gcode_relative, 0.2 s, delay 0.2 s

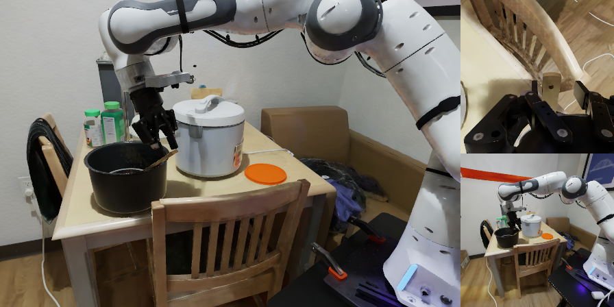R 552 314 207, -38 -18 -91, -42 91 0, 53. Camera -63 650 506, 68 -62 -40, -65 -75 5

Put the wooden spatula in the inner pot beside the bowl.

G91 G1 X-2.1 Y-1.4 Z39.6 A4.0 B-8.0 C-0.3 S70.8
